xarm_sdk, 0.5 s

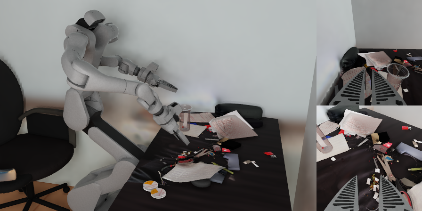R 521 -79 77, 35 51 -78, 80 -60 -3, 58. L 353 309 208, 91 12 -40, 13 -99 0, 16. Camera 967 -1665 860, -32 88 -34, 94 34 0
right.set_servo_cartesian([521.0, -79.4, 76.5, -177.9, -38.3, 52.0])
right.set_gripper_position(413)
left.set_servo_cartesian([352.8, 309.5, 207.7, -179.6, -66.6, 7.3])
left.set_gripper_position(117)

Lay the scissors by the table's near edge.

right.set_servo_cartesian([552.3, -130.0, 71.7, -179.0, -16.4, 51.7])
right.set_gripper_position(341)
left.set_servo_cartesian([352.7, 309.5, 207.5, -179.6, -66.6, 7.3])
left.set_gripper_position(130)
